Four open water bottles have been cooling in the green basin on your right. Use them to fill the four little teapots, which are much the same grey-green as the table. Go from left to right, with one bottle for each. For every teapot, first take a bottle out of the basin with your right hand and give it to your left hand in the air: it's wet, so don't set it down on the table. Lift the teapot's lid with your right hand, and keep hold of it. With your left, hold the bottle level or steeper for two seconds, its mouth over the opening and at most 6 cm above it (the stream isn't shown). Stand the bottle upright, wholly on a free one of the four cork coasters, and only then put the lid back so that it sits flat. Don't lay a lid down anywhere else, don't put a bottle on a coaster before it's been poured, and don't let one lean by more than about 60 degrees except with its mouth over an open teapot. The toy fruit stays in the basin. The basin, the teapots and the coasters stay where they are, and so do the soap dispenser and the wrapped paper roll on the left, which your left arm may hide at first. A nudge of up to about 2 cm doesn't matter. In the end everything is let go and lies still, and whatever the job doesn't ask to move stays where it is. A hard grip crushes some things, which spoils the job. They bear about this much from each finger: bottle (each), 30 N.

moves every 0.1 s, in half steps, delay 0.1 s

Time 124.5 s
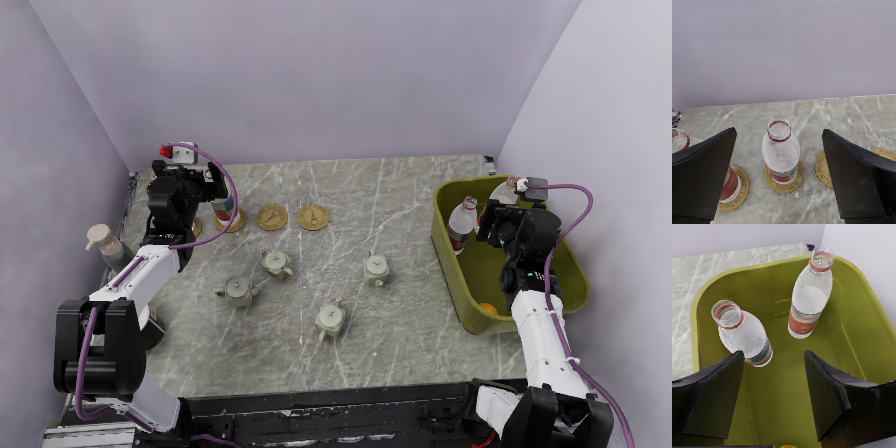C555 R592678383513531594599500487059 L423670413502506600600501498084

R548458541517504495500
R530462548515498495500
R531466556515498495500
R532468552515500495500
R529464542515500495500
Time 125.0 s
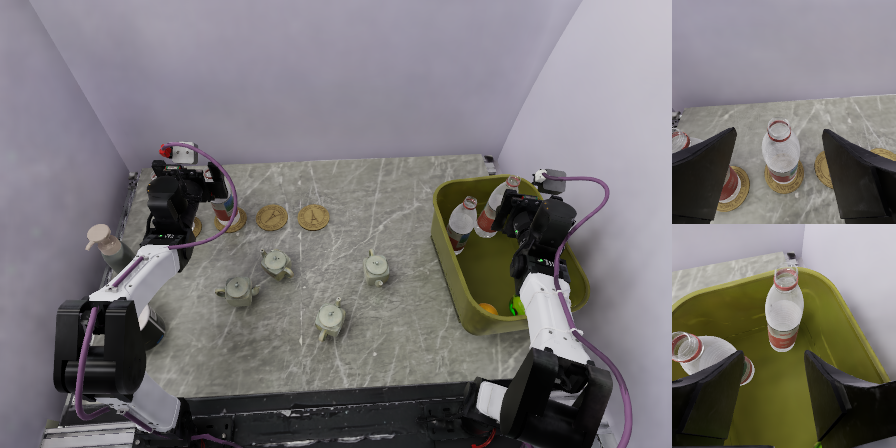C555 R602679390518530594598501481059 L423670413502506600600501498084

R524460537515500495500
R519458534515498495500
R515460531513498494500
R511466528511498496500
R511468528511498496500
